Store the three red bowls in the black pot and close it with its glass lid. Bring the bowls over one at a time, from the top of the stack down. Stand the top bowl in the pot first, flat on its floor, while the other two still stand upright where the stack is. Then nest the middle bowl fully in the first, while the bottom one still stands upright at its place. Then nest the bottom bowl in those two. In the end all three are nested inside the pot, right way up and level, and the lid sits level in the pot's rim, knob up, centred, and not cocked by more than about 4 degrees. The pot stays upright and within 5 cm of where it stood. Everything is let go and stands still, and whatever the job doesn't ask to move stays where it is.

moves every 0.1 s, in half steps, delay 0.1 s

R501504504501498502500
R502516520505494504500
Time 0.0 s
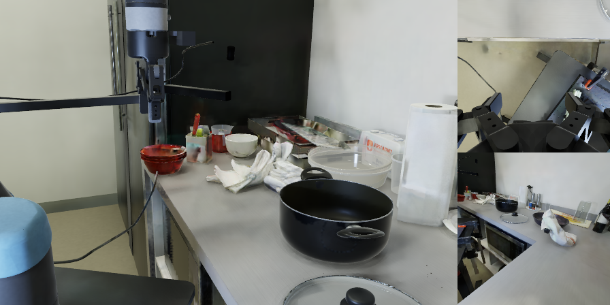C516 R464539443497600500537501407085

R505536543511486509500
R509560569520476515500
R511584597529466521500
R510606620539456524500
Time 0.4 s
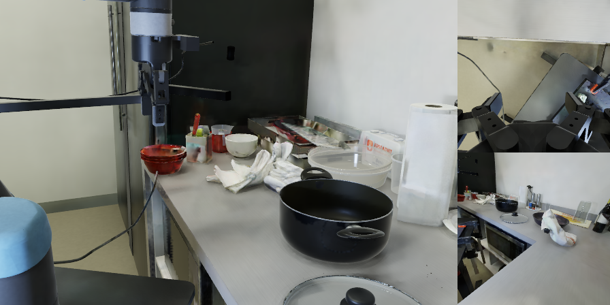C516 R465543449493600506543508410085

R508624638548448527500
R503636649558442528500
R498642655569436525500
R489642653578434524500
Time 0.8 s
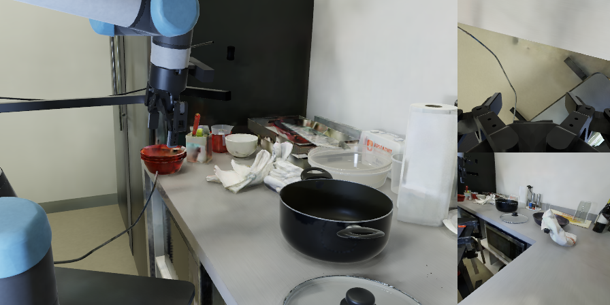C516 R466557466479595524560531426085

R480638647586434518500
R472628636592436514500
R467614620596440509500
R460598603599446502500
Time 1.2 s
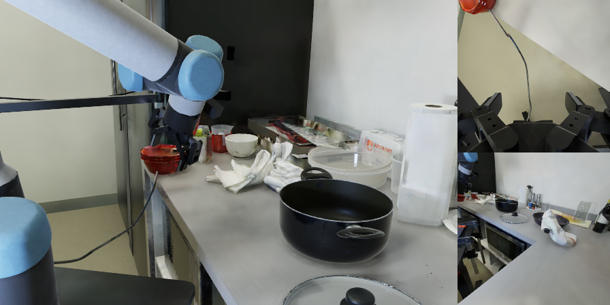C516 R465573484462580547572557461085

R456580584600452497500
R452562565599458492500
R453544547595466490500
R454528532590472489500
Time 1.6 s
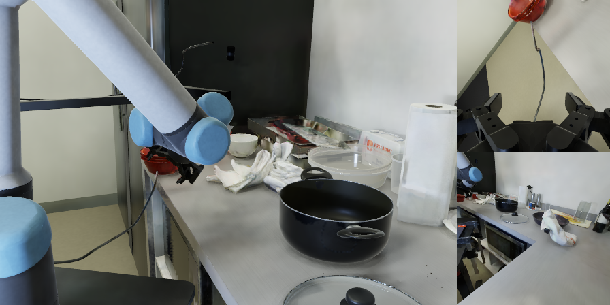C516 R460583495452556567577564503085

R456516518581480487500
R462508509570486488500
R468502503556490490500
R474500498541494493500
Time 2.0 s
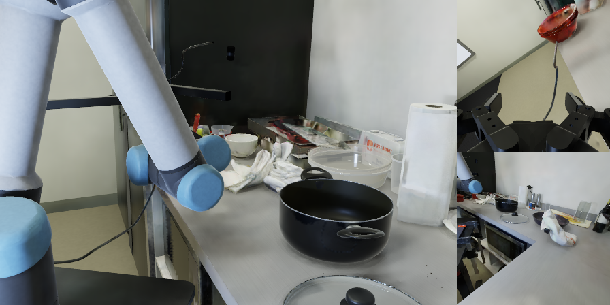C516 R455584498448534578579554529085

R483500497527496496500
R489502495513498498500
R492502496507500500500
R495502496
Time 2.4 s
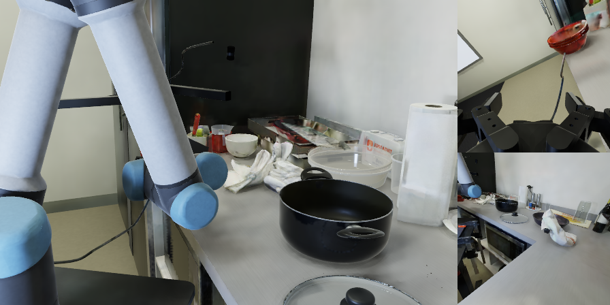C516 R454584498447527580580549536085

R495502496
R496502498
R497502499
R499502498
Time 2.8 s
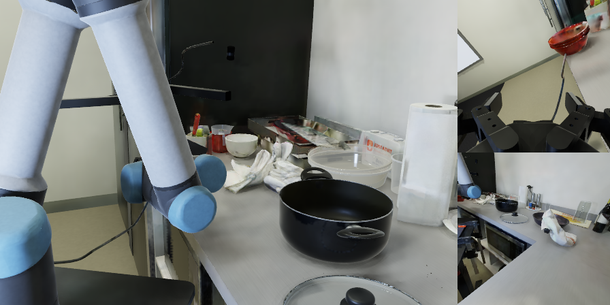C516 R453584497447526581580548536085

hold
hold
hold
hold
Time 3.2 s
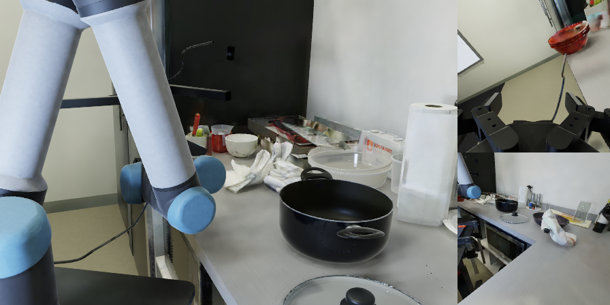C516 R453584497447526581579549536085

hold
R505500507499498498500
R516504523495498496500
R531510552490496492500
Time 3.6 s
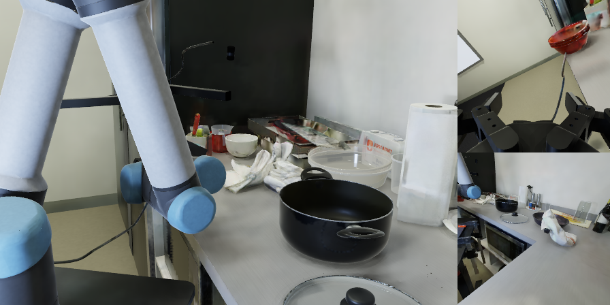C516 R453584497447527581579549536085

R549518585486494487500
R567526624480494482500
R577530663480496478500
R582532699479500473500
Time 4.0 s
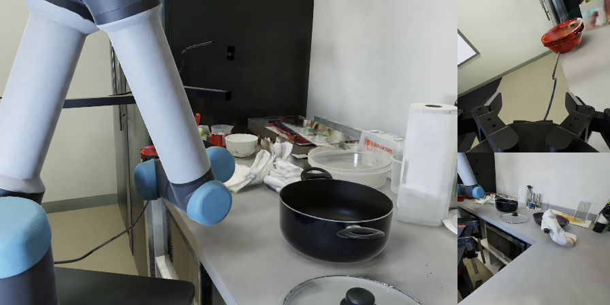C516 R459586506447533578581548535085

R579528730481506472500
R569520754486512473500
R548512703491512480500
R534504710496516481500
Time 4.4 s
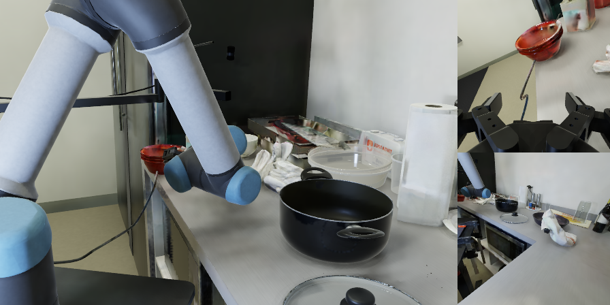C516 R468590531452546575586541530085

R517496714501518484500
R505488725507522485500
R492480727511524488500
R479474709513522491500
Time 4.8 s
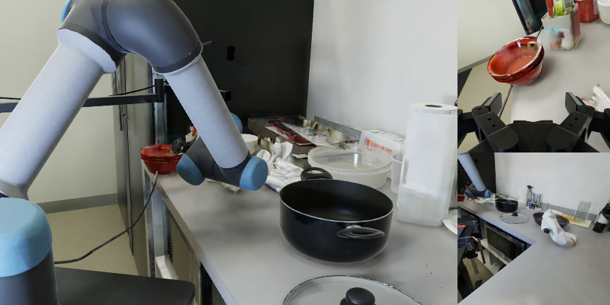C516 R472590560463549578591534522085

R473474675514520495500
R473478630510514498500
R478484584509510499500
R485490549506506501500
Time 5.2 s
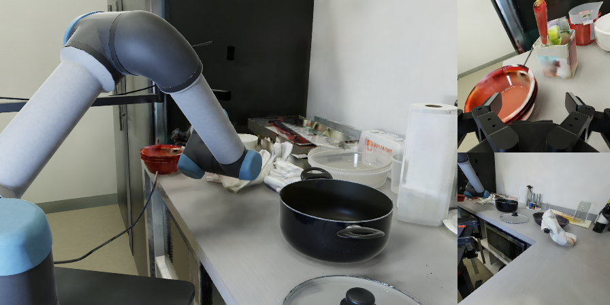C516 R470587579470546583594531516085

R489496527
R493498515
R496500508
R496500505
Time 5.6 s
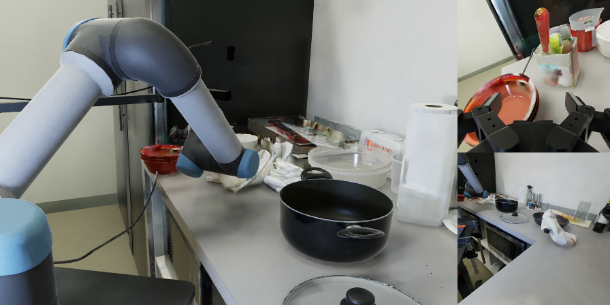C516 R469586582471545584594531515085

R497502502
hold
hold
hold
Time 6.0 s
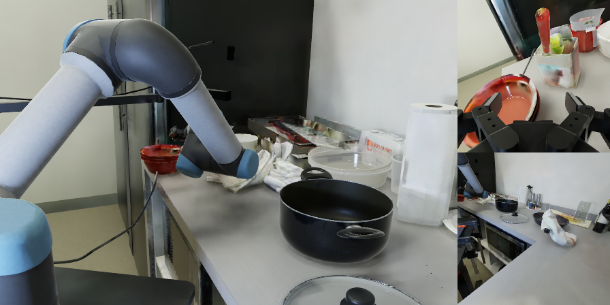C516 R468586583471545585594531516085

hold
hold
R497504509499500498468
R492510520496498498468
R488514525496498498468
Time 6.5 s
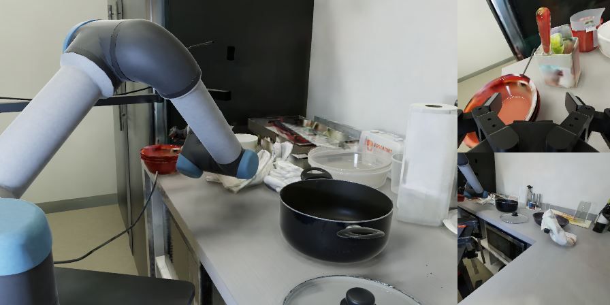C516 R468587583471545585594531516084

R486518532
R485520535494498499460
R485520535494498499465
R486524529496498501468
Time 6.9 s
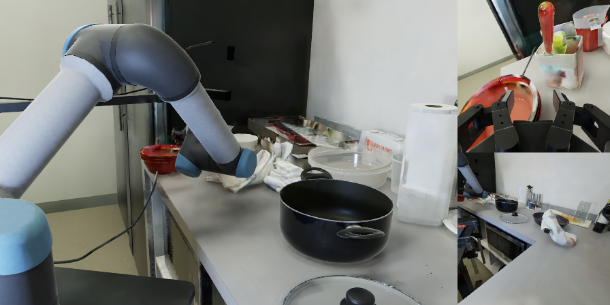C516 R466589587471547583594531516052

R487526524497500499469
R490524517497500499483
R492520510
R496514505
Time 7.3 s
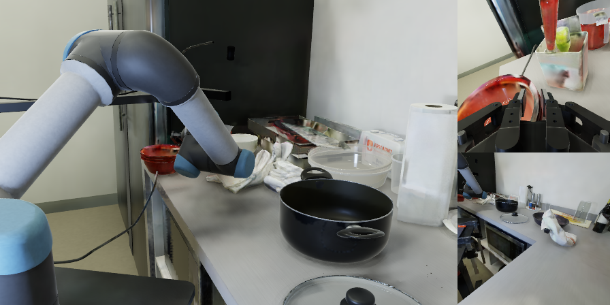C516 R465592590470548583594531516021

R498508501
R500504500500500500496
hold
R500500500500500500479
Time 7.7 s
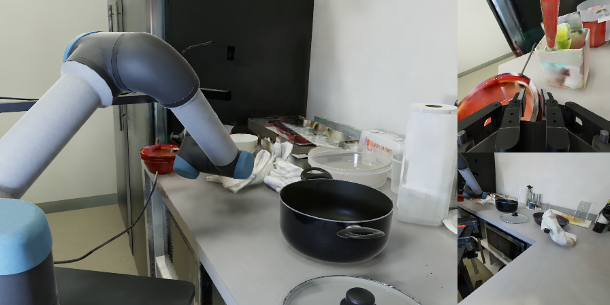C516 R465593590471548583594531516021

R500500500500500500479
R500498500500500500482
R500498500500500500483
hold
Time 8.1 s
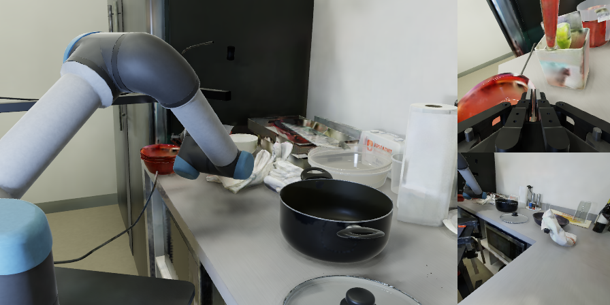C516 R465593590471548583594531516004

hold
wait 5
R500488500
R501478502
R500466500503500501496
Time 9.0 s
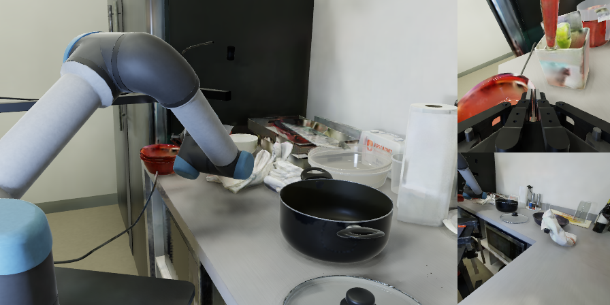C516 R465592590470548583594531516004

R500458500508502502496
R500460500508502502496
R502458499511504502496
R502456499514504503496
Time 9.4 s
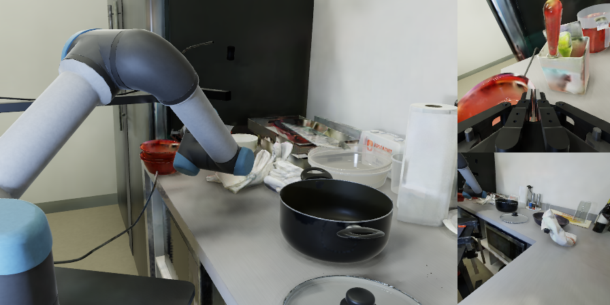C516 R464588590471546584594531516004

R502452496514504503496
R504450495517506503496
R506450491519506504496
R508448490521508502496
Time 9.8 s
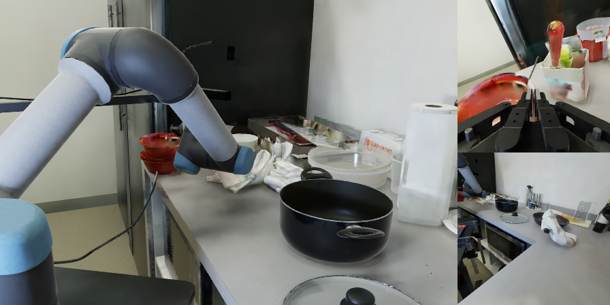C516 R465582590472540587594531516004

R508460490517506503496
R506472491513504501496
R504482492508502502496
R504490495
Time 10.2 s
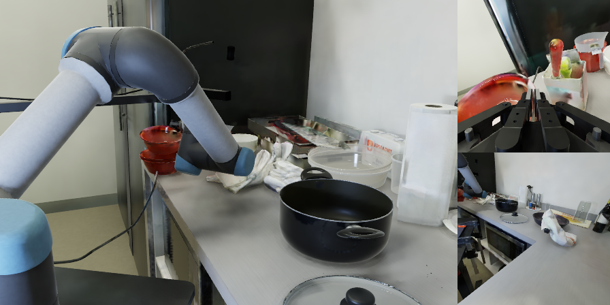C516 R465578589474534590594531516004

R502494496
R502498496
hold
hold
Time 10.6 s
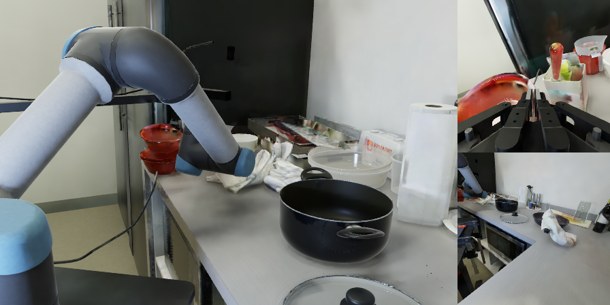C516 R465577589474533591594531516004

hold
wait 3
R518498495497502499496
R567490473496508501496
R642480438491518501496
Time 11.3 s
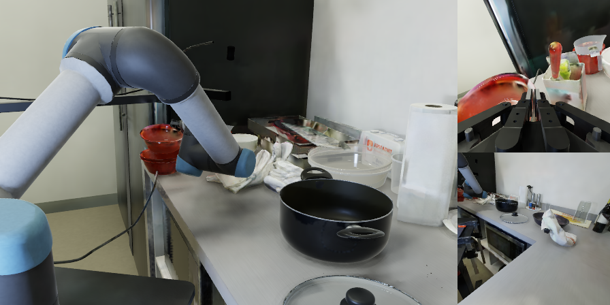C516 R467577588474533591594531515004

R724470388485530503496
R700474398488526504496
R753468349485534506496
R692476380488526504496
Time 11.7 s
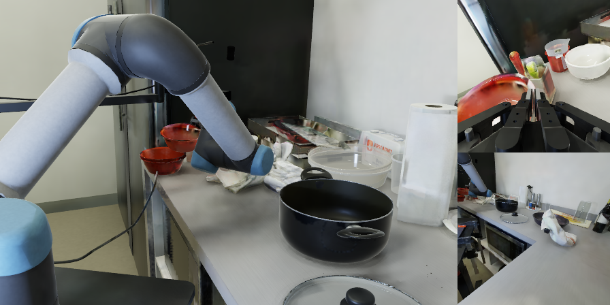C516 R490574577483538591594533504004

R741468321484534509496
R683476356487528506496
R731470289485538510496
R675478331488530508496
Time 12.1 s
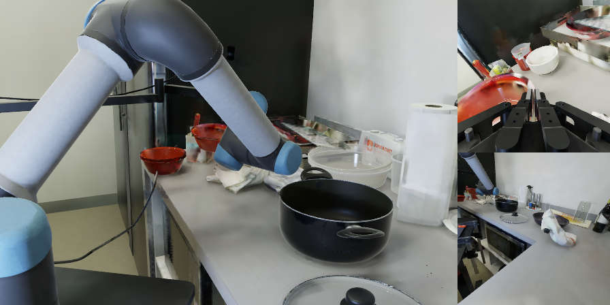C516 R516571558494543590593535489004

R712472261485540513496
R660480309488530511496
R684476242486540515496
R635484297490530510496
